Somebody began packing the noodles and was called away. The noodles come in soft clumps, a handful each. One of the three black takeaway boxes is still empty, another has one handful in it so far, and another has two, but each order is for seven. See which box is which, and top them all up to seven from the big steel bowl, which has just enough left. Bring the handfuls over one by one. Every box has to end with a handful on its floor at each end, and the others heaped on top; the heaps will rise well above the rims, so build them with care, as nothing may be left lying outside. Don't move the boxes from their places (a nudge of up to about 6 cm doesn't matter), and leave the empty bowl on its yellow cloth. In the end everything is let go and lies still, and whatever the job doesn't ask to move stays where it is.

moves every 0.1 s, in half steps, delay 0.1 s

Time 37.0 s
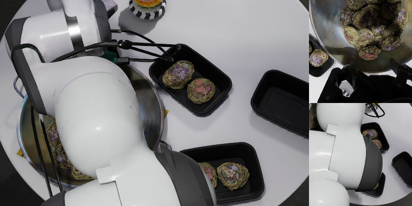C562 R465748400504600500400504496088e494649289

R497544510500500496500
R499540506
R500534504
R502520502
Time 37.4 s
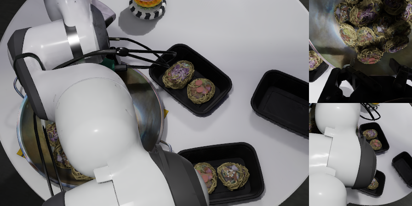C562 R464757401505600499400505496088e493655291

R502516502
R502514502
R502520502
R500516504
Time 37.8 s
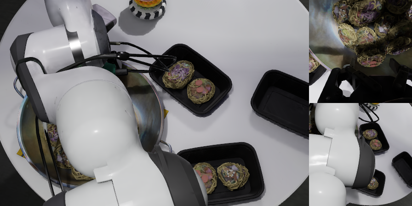C562 R464761401505600499400505496088e493657292

R500510502
R500510502
R500514500
R500516502
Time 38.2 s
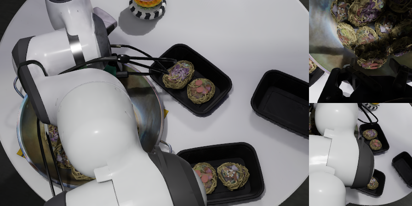C562 R465764402505600499400505496088e492659293

R500508502
hold
hold
hold
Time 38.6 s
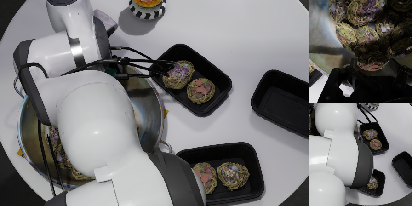C562 R465765402505600499400505496088e492660293

hold
R500500500500500500460
R500500500500500500460
R500500500500500500460
R500500500500500500460
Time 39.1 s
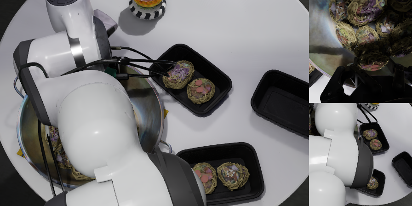C562 R465765402505600499400505496071e492660293

R500500500500500500460
R500502500500500500460
R500498500500500500460
R500496500500500500460
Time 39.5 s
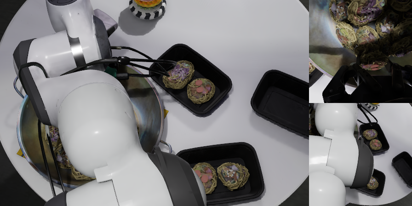C562 R465765402505600500400505496064e492659293

R500486500
R498476500
R498460500
R500452498
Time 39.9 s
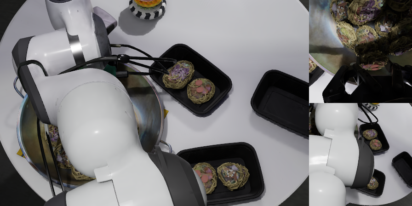C562 R464762402505600500400505496064e493658292

R507438487502500500490
R514428477
R531422451506500503490
R542424436508500505490
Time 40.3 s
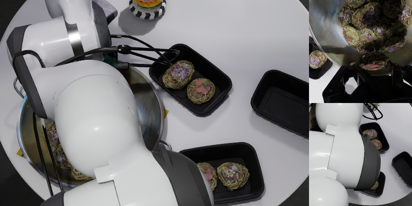C562 R466749399504600501400504496064e494646288

R552432423508500505490
R551432425508500505490
R528460458
R509490485
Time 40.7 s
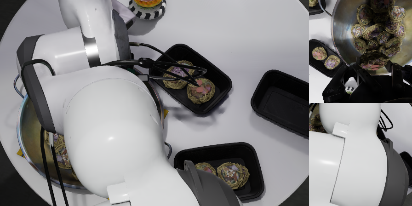C562 R474736387502600505400502496064e500626275

R495510506
R497506506
R502492500
R502492496
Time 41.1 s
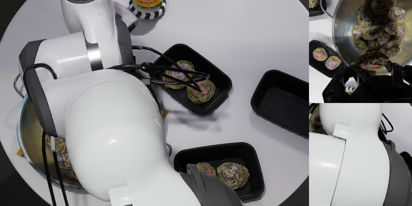C562 R475735385501600507400501496064e500624274

R500502496
R500504500
hold
hold
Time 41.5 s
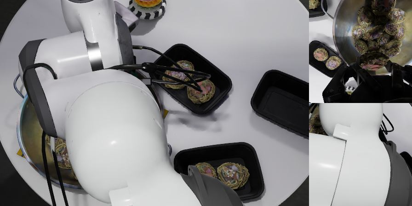C562 R475735385501600506400501496064e501623273

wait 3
R524504482502500500490
R546510462504500500490
R550510457506500501490
R546508458508500501490
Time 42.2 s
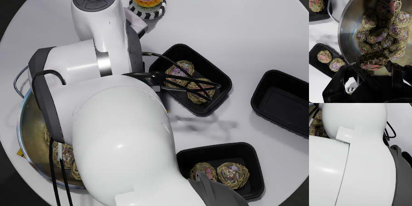C562 R481736381501600508400502497064e502621270

R546510460510500501490
R557514453512500501490
R537506467508498501490
R533504469508498501490
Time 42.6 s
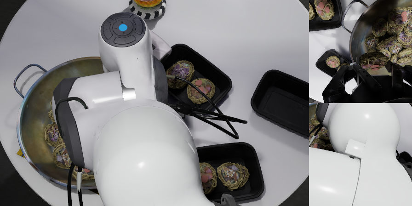C562 R491738373500599514400501497064e507614263

R539508468510500501490
R561514452514500499490
R537506465510500499490
R527504470508500501490
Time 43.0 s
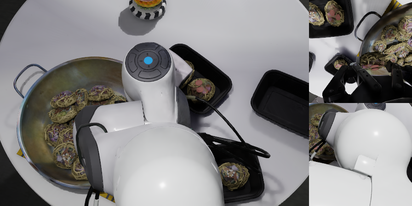C562 R501740366500598521400501497064e510611257

R537508467510500501490
R552512459512498501490
R551508455512498501490
R544506458512500503490
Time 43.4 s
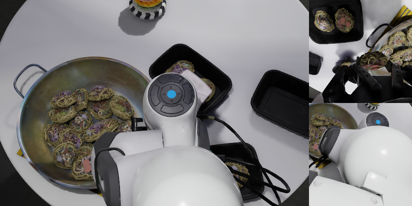C562 R509742359500596527400501497064e513608253

R533506467510500501490
R537510465510498501490
R537510465510498501490
R550518459510500501490
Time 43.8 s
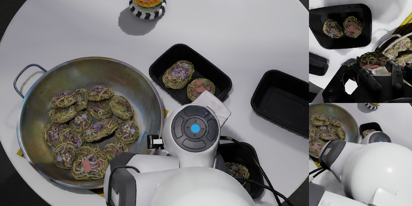C562 R517743352499594533400500496065e516607250

R544524460508500501490
R527530474508498501490
R528538483506498501490
R519544488
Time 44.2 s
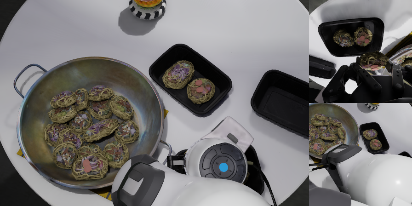C562 R526749345499592538400500496065e522607251

R511540493504500500490
R502536498
R502534500
R502520502
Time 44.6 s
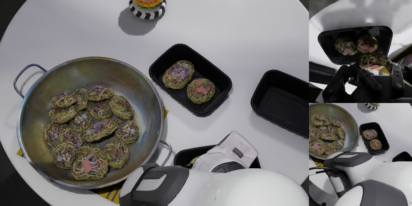C562 R529758344498592540400500497065e531612259

R499514506
R498514504
R498520502
R502512504
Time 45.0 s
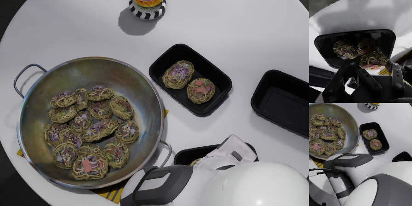C562 R529762344498592540400500497065e533615263

R500508502
R498508502
R498514502
R500514504
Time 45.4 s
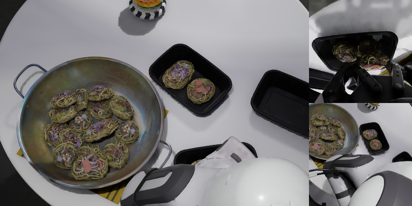C562 R529764344498592540400500497064e535617265

R500506504
hold
R498496502
hold
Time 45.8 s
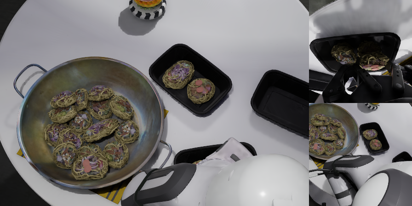C562 R529766345498592540400500497064e536618267

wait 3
R500500498500500500514
R500498500500500500513
R500498500500500500513
R500500500500500500507
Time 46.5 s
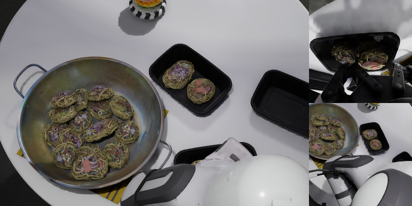C562 R529765345498592540400500496074e535618266

R498484496
R500466496
R497438494
R495428489
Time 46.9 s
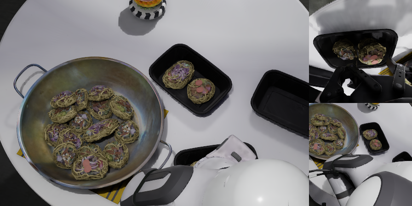C562 R529761345499591540400500496077e532615262

R473422493494504501500
R450424497488508503500
R425440509484510504500e428472437
R417452510482512504500e460482452
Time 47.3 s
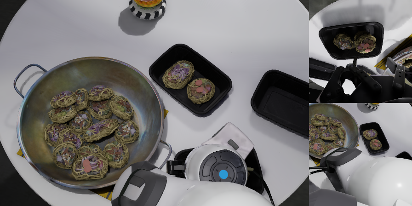C562 R524748344498593537400499498077e521607250

R435468506482510502500e481488468
R429472511482510502500e486494483
R433484512484512502500
R463496511490508501500
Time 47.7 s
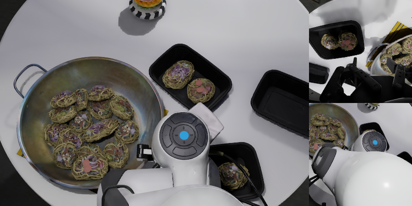C562 R509742345498597526400497506077e516604244

R463496511490506499500
R453492510486508501500
R434488514484508500500
R438490514486508501500
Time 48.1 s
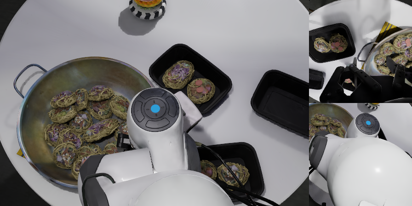C562 R499740347499598517401497512077e513605245

R453494510488508501500
R453492510488506501500
R453490510490506501500
R457494510490506501500
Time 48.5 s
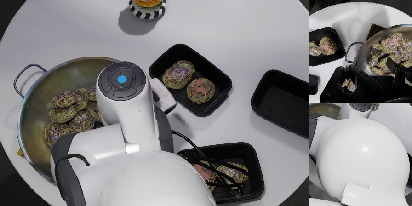C562 R489738349500600509402498517077e510606249

R461496508492504501500
R463494509494502501500
R475496506
R482498502496502502500
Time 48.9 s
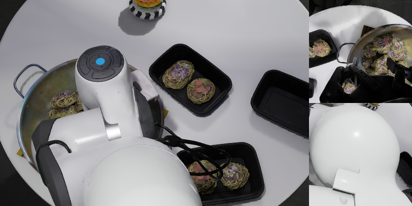C562 R482737350500600504402499520077e508608251

R482498502
R478496504
R482498502
R488500503498502500500
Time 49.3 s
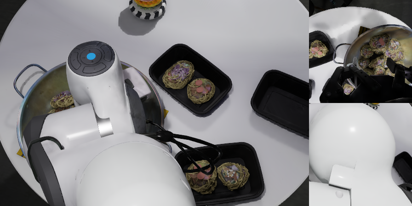C562 R478737350499600503402499521077e507608252

R487498505
R482498504
R484498502498500500500
R492500501
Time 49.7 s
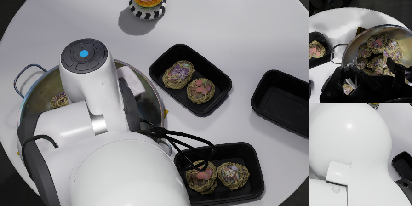C562 R476736351500600502402499522077e506609253

R498500504
hold
hold
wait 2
R474518504506492505511
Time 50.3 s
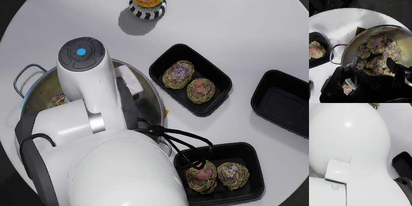C562 R475736351500600502402499522077e506609253

R451536505513482507511
R454536502514486505508
R462534500516484505500
R457528506522476506500
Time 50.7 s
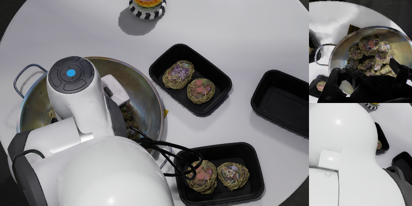C562 R467742352496600509401495511088e503611256

R445542503526474506500
R448548501526476504500
R461540510522478504500
R469538511520482504500
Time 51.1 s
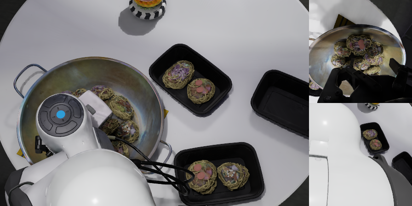C562 R457750353489596524401491492088e500614259

R477542512514486501500
R479542512512490501500
R487536515506496501500
R494530518
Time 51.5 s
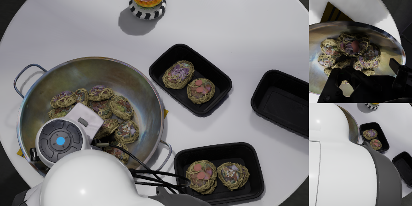C562 R452759355485594532402491482088e496619266

R497518510
R495514510
R497516506
R497520508
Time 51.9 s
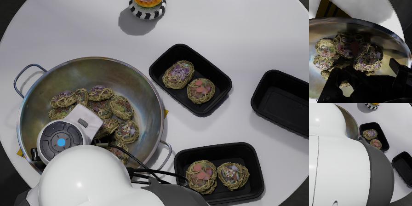C562 R451763357485594532402491481088e494622269

R497514506
R498510504
R498512504
R498516504
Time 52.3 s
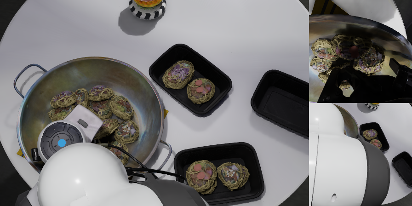C562 R451766358485593532402491481088e493625271

R498518504
R500508504
hold
hold
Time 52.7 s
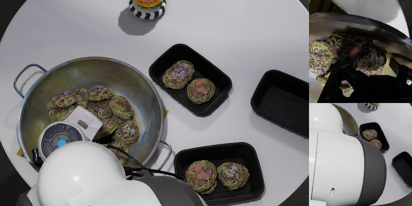C562 R451768358485593532402491481088e492627273

hold
hold
R500498500500500500460
R500500498500500500460
R500500498500500500460
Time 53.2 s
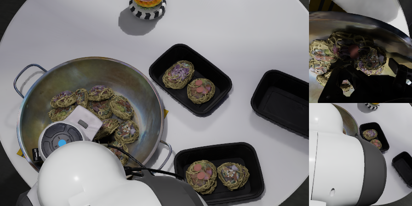C562 R451768359485593533402491481080e492627273

R500500498500500500460
R504502498500500500460
R506504499500500500460
R504502498500500500460
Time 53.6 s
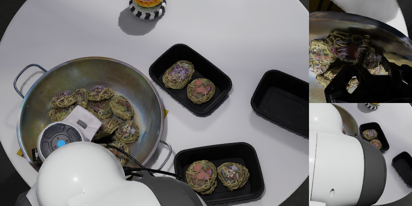C562 R450768358485593533402491481054e492626272

R504500496498500498460
R505488494498500498460
R507478493498500500460
R505462492
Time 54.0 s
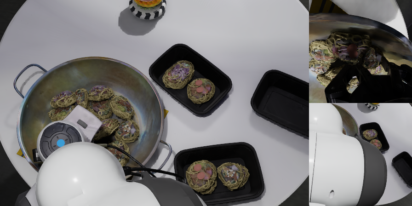C562 R451767358486594532402491482052e492625271

R503454490
R507438489496500498490
R515424487490502495490
R540412498479504492490
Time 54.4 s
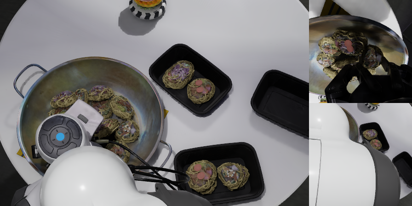C562 R453757356487594531402492483052e497619265

R556410505471504489490
R565410516473504491490
R559414516477502492490
R530454505486500497490
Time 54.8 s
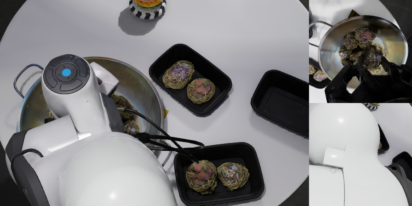C562 R466738357495599513401496487052e505611257

R506486503
R488508501
R492504501
R496494504
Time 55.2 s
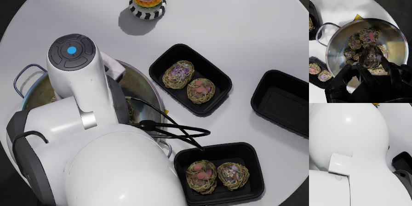C562 R468735357496600509401497487052e506610256

R496496502
hold
hold
hold
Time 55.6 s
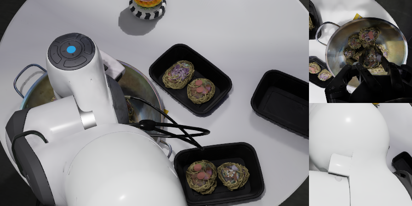C562 R468734358496599509401497487052e506610255

hold
R530502497
R559506494498500500490
R565506492498502498490
R557504493496502498490
R555506491
